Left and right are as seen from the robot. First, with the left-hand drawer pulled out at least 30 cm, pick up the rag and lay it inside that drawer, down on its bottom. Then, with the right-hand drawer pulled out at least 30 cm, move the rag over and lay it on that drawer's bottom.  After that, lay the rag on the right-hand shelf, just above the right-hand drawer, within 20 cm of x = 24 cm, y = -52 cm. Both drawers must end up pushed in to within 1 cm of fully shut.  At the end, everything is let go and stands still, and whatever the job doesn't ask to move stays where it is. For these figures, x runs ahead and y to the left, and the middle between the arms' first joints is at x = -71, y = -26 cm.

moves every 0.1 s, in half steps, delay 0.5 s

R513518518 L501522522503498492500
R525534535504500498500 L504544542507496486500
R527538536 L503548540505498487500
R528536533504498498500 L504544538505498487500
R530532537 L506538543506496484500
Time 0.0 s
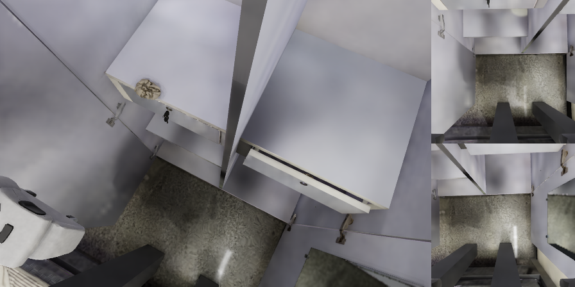C574 R520618199499600502587502451078e467534098 L426617248501600503588500453079e373535145

R536544545503500497500 L503556551507496481500
R526532532 L504542533503498488500
R522526530503498497500 L507534534505498487500
R526528532 L506536541506498484500
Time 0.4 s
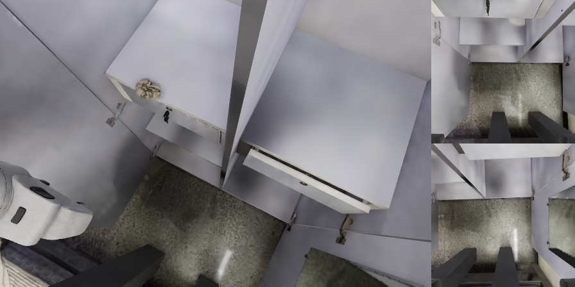C574 R524624205500600504587502451078e471531105 L427625255509599507589495454079e375532151

R536548545503500497500 L503558556510496482500
R527536532 L505542535506498489500
R524526529504498498500 L509530533505498487500
R526528532 L506534541505498482500
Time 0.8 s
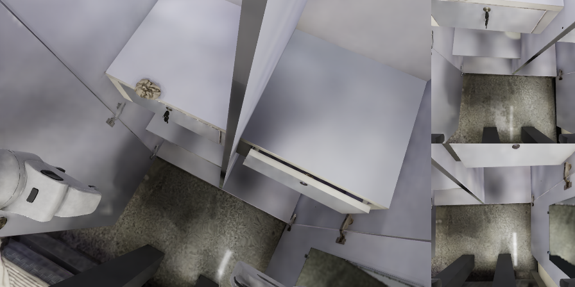C574 R530631213501600506588502452078e478528118 L428633263520597511589487457079e378529164

R534546546504500498500 L501558556508496483500
R525538535 L506544537505498491500
R520528530504498498500 L510532537505498487500
R524528533504498498500 L503534545507498481500
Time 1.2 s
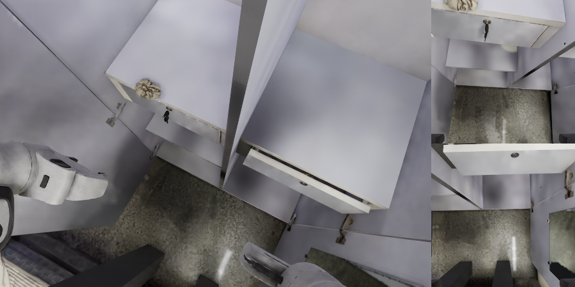C574 R535638219503600508588501453078e484528129 L428642271529594516588480458079e383528177

R534546546503500497500 L501558556509498481500
R526536532 L510544542506498489500
R523528531504498498500 L509534540508496488500
R526528534 L501534541508496483500
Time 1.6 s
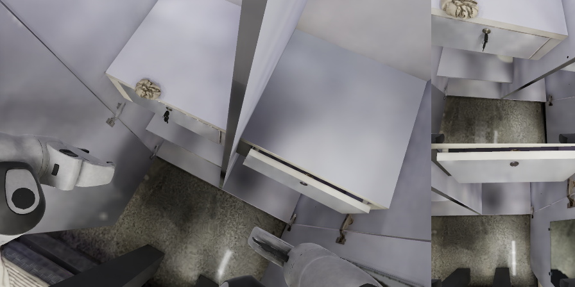C574 R540645226504599509588501453078e489529139 L429650279536591520587475459079e391529188

R532546542504500498500 L501552550508498483500
R526536532 L505542540504498489500
R518520525 L508526532507498490500
R515516519502500499500 L505520526506498489500
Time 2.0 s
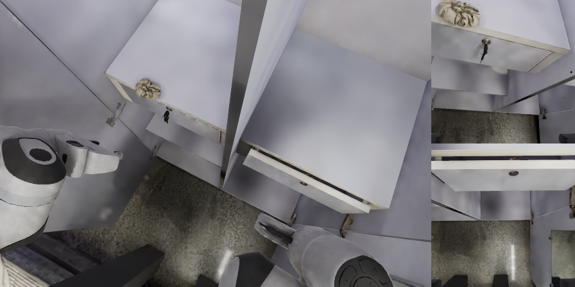C574 R545652233505599511588500453078e495533149 L430659287545586525585467459079e403534199

R517524523 L499528527504498489500
R515524519502498499500 L502524523504498494500
R511512515 L506514517505498496500
R509508511 L504512514502498495500
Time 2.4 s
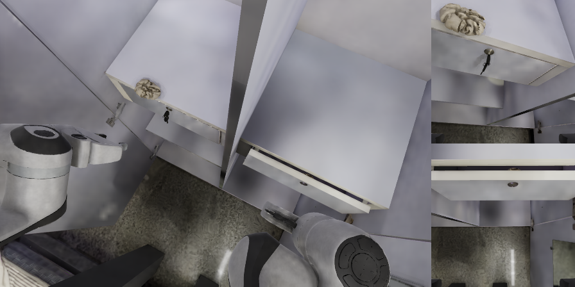C574 R550659240507599513589500454078e499537157 L430667295552580529583461459079e411539208

R509512509502500499500 L501514513
R507512510 L499512513503500497500
R507512510 L503512512
R509510509 L503512512502500495500
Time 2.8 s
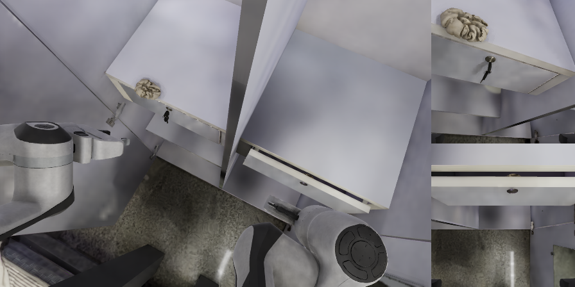C574 R553663244507599514589500454078e502539162 L430671300556576533581457459079e413543213

R508508507 L500508511
R503504503 L499504507
hold
hold
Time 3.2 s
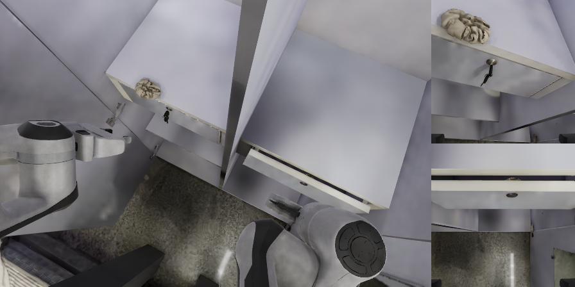C574 R554664246508599515589500454078e503541163 L430674302558574534580456459079e415545216

hold
hold
L515518519502498499490
L530538537505496498490
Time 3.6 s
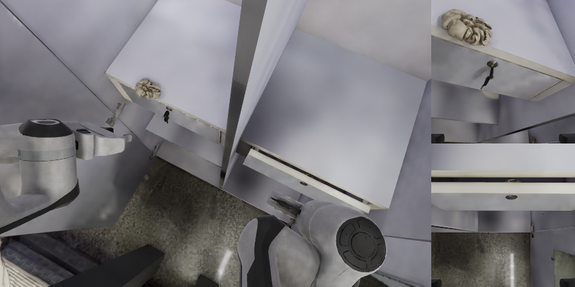C574 R555665247507599515589500454078e504542165 L430675303560573534579454459079e415546217

L528538533
L524538533505498498493
L524530539507496497489
L532544547507496497495
L538554544505496498495
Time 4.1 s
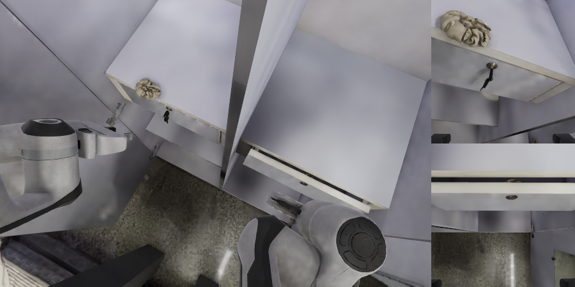C574 R555665247507599515589500454078e504542165 L432676305560572535579454459067e416548218

L534544546506496495488
L530540548507496497495
L531544545507498497496
L534546546507496497491
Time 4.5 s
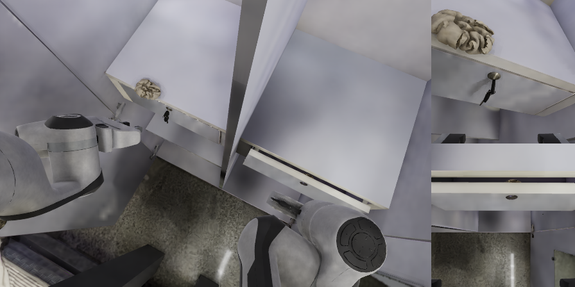C574 R555665247507599515589500454078e504542165 L439686314560570540579455459056e423558226

L527536536505496498500e528554514
L526534532e528552509
L533532529500500500494
L535532528500500500489
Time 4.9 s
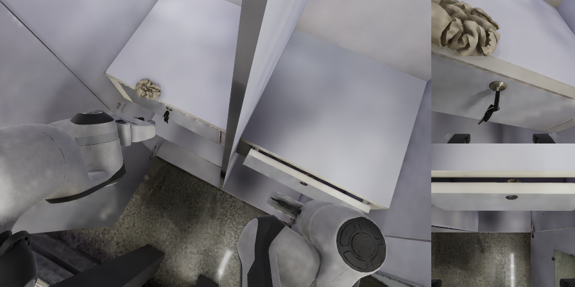C574 R555665247507599515589500454078e504542165 L446695323561566544579455459038e428569232

L525530526500500500492
L517518519500500500496
L513512514
L507508506500500500492
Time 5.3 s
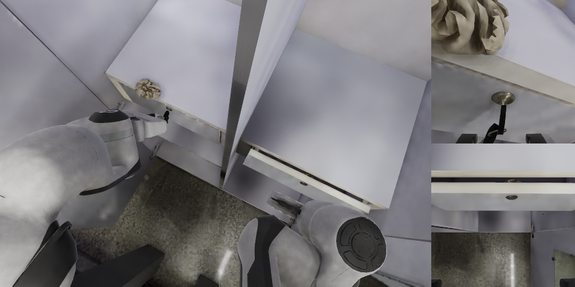C574 R555665247507599515589500454078e504542165 L451702329561564547579455459032e432578234

L506504504
hold
L499500503e509506496
Le510504493
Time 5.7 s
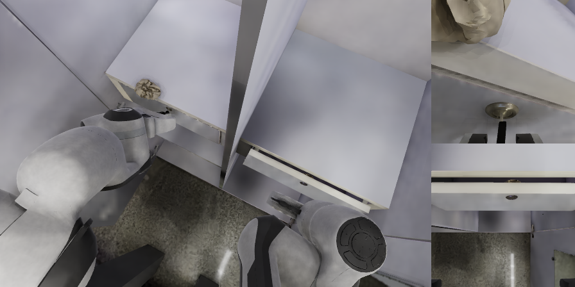C574 R555665247507599515589500454078e504542165 L456707333561564547579455459014e434586236

hold
L501500497500500500493
L497500499500500500493
L492494482498500501493
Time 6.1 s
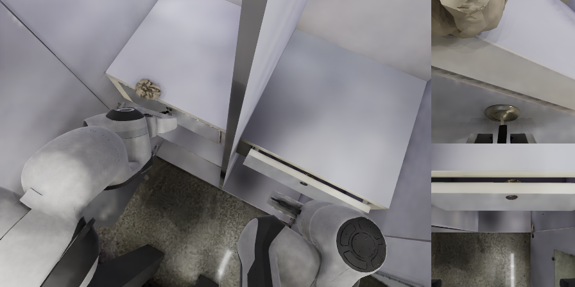C574 R555665247507599515589500454078e504542165 L457708333561564547579455459012e435587236

L484496465496502502493
L473496440491504504493
L466496430486506504492
L472496438487506506492
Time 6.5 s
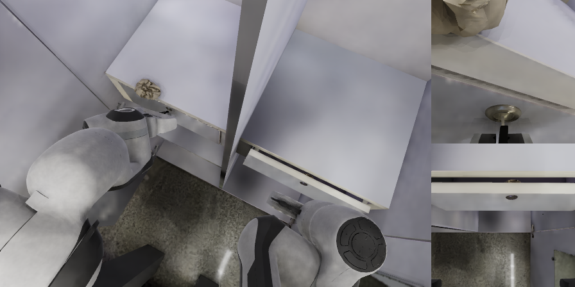C574 R555665247507599515589500454078e504542165 L457708333561564547579455459008e436587236

L474496442487508506492
L473496440487508506492
L469496431485508505493
L464496426485506507493
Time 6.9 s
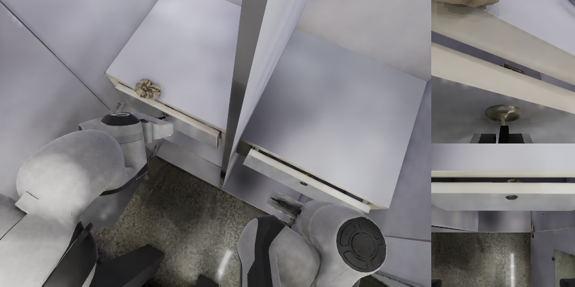C574 R555665247507599515589500454078e504542165 L453708326560567543579455459008e435583235

L468496429485506507493
L470496433487506506493
L470496433487508506493
L469496431487508506493
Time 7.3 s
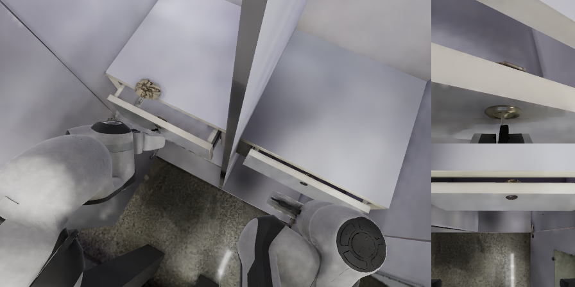C574 R555665247507599515589500454078e504542165 L447708314559573534579455459008e434577232

L467496432486506504493
L466496430488504503493
L466496430489506505493
L466496430489506505493
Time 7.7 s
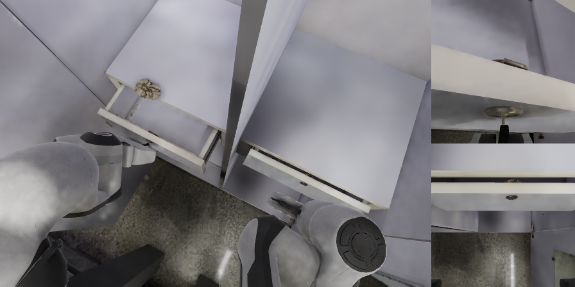C574 R555665247507599515589500454078e504542165 L440709299557579524579455459008e433570229

L467496432487506506493
L467494432489504505493
L467494432489504505493
L467494432489506505493
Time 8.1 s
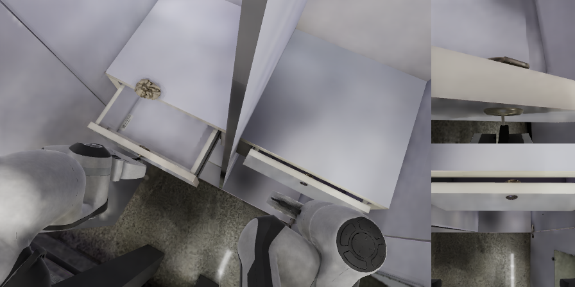C574 R555665247507599515589500454078e504542165 L433709286555582516579455459008e431566227

L467494432488506503493
L481494458492502501493
L484494465495502502493
L486494469
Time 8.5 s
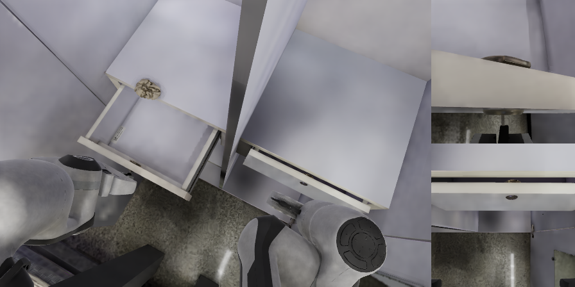C574 R555665247507599515589500454078e504542165 L427709274552585508579455459008e430563225

L489494470
L491494475
L499494492497498499533
L503494501499498498533
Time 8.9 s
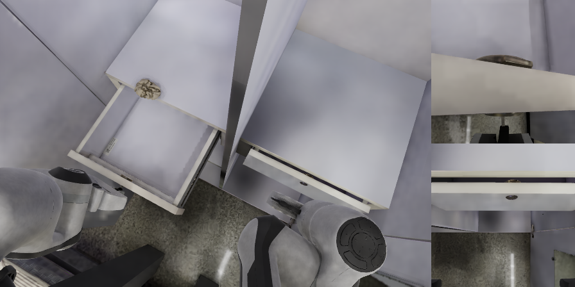C574 R555665247507599515589500454078e504542165 L421709263550587501579455459008e429560224

L501490502499500498528
L494490501500500500506
L480458500499500503500e488466473
L471428500500500504500e466438454
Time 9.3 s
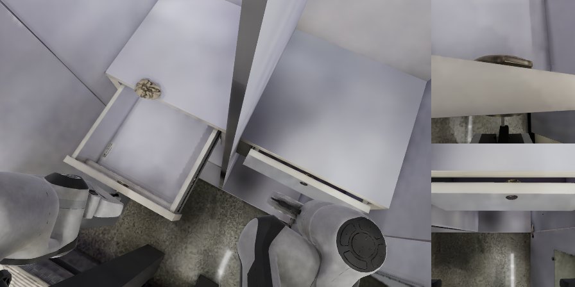C574 R555665247507599515589500454078e504542165 L419709259549587500580455459011e428559223

L475394503503500512500
L485386505506502519500
L496430502502502514500
L502480495
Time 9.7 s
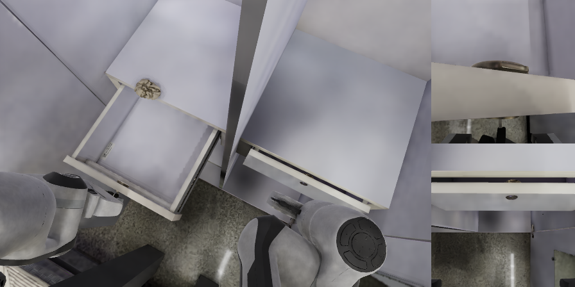C574 R555665247507599515589500454078e504542165 L419707259549587500579455459040e427556221

L493512494
L497504503
L503496503
hold
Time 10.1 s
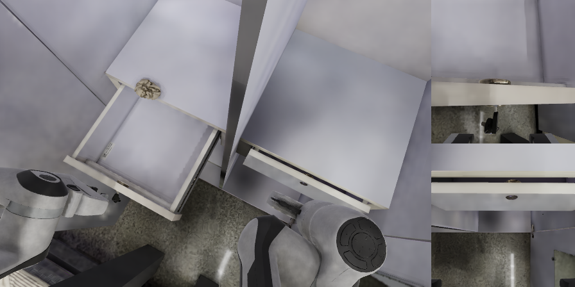C574 R555665247507599515589500454078e504542165 L415685261541591504583465456038e417542209

hold
hold
hold
L511484524497490503540
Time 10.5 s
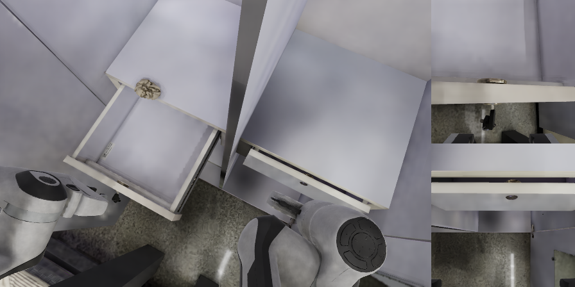C574 R555665247507599515589500454078e504542165 L414687261540591502583464457038e416541207

L521470547494480505540
L521470546496486506526
L515474539494486507505
L514472542493482508500
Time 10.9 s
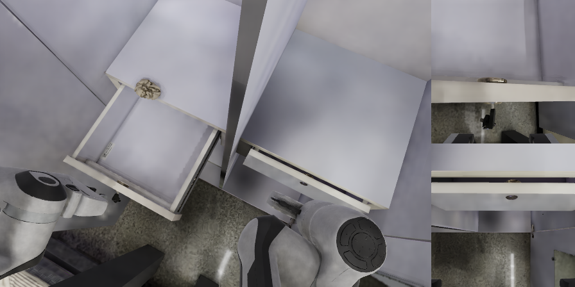C574 R555665247507599515589500454078e504542165 L414687260540591502583464457038e416541207

L526460558493480508500
L526466558493478508500
L523474555491478509500
L524476557491480509500
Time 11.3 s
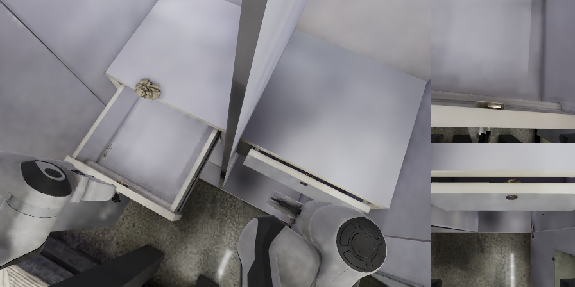C574 R555665247507599515589500454078e504542165 L418682268537593504588466468079e415539205

L525480561491476509500
L524484562491470509500
L515492539496482506500
L517496538496482506500e517514512
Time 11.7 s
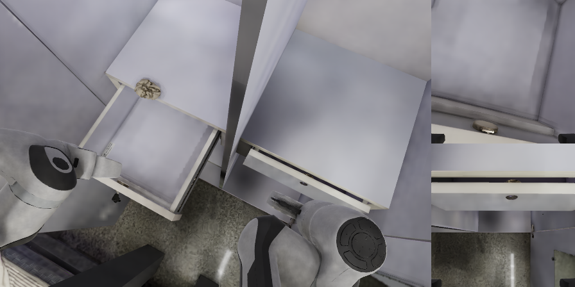C574 R555665247507599515589500454078e504542165 L423675280531595505594469486078e417540204

L516496545494470507500e520518515
L527496569493466510500
L531502569493466508500
L529504564493466508500
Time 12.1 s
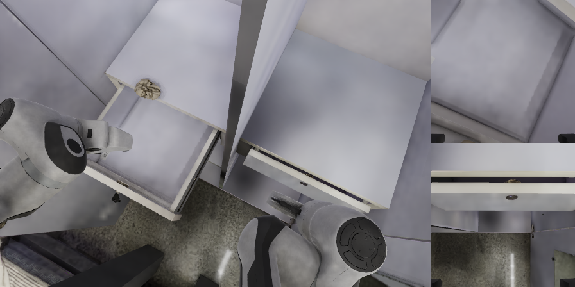C574 R555665247507599515589500454078e504542165 L428671291526596504596473503078e422542205

L524500564493468508500
R512518521 L524500562493470510500
R522536543502500499500 L524502557493470510500
R522538545 L516502541496478506500
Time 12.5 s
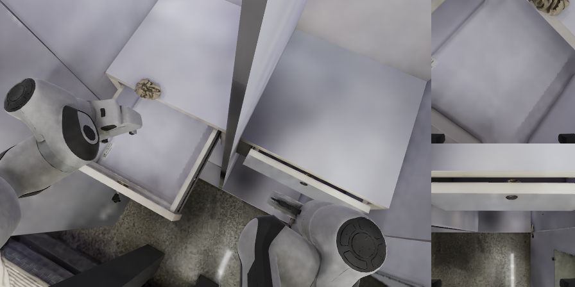C574 R555665247507599515589500454078e504542165 L432670301521598506595478524078e427547208

R523534540 L514500535495482504500e507524521
R523528542502500499500 L510500537495480504500e504524523
R529540555 L516502545495478504500
R518532536 L511504530497488503500
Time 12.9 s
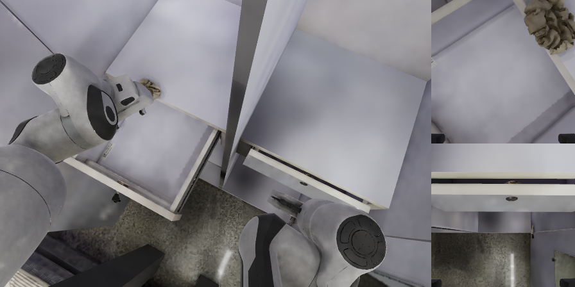C574 R556667249507599515589500454078e505543166 L438670314514599506587485547078e435556212

R517526534502500499500 L510506526495488504500
R520526539 L510500533495480504500
R527544556 L517500547494478507500
R519534537 L511504530498488505500
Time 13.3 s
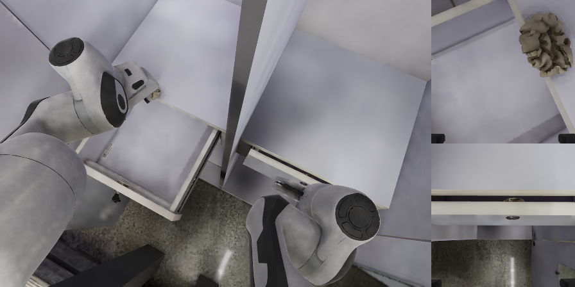C574 R561676259508598517589500454078e510552175 L442670323510599506577489562078e439562216

R516520530502500499500 L509504529495486504500
R515518528 L510500533495480504500
R517530534 L514500542495480504500
R513528525 L511504530497486503500
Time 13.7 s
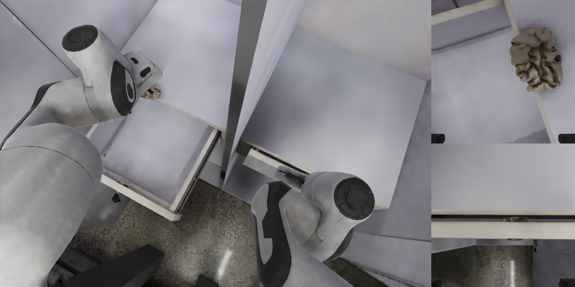C574 R566684268509598518589500455078e513560182 L445670329507600504569492572078e441568219

R506514513 L505504522497488503500
R502510504 L505500522497490503500
R501516502 L506500524497490503500
R502514504 L504502518497492503500
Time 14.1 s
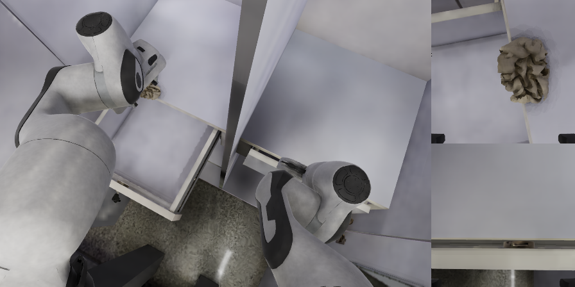C574 R569689274509598519589500455078e516568186 L448670336504600503560496580078e442574223

R502510504 L500504515497492503500
R501508502 L502502514499492503500
R501512502 L503502516499492503500
R501510502 L502502514499494503500
